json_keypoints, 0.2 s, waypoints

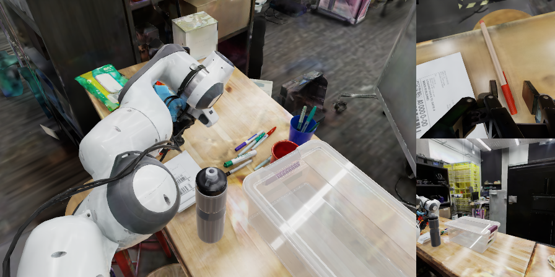R 398 611 42, -56 16 -81, 31 95 -2, 36. Camera 159 -11 772, 38 57 -73, 83 -55 0
{"arm": {"points": [465.6, 592.1, 139.5, 389.6, 584.7, 42.8, 406.8, 638.1, 41.5]}}

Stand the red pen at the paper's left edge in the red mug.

{"arm": {"points": [460.0, 593.3, 119.0, 386.7, 587.3, 20.1, 403.3, 640.9, 20.5]}}
